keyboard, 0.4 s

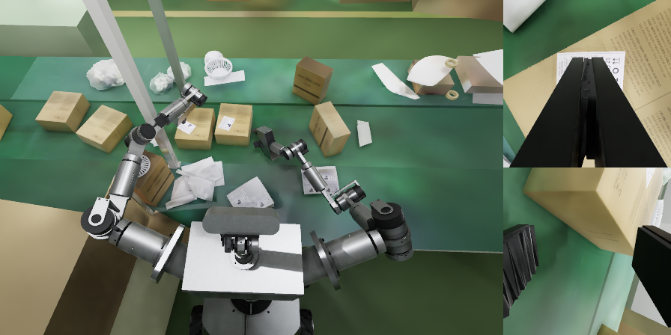R 6 1097 785, -41 57 71, -28 -82 50, 63. L -367 1058 860, -32 93 20, 52 -1 85, 0. Camera 1198, -2 87 49, 100 2 0

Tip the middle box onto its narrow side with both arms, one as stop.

R> a19 r8 w5 i5 q3 l4 x2
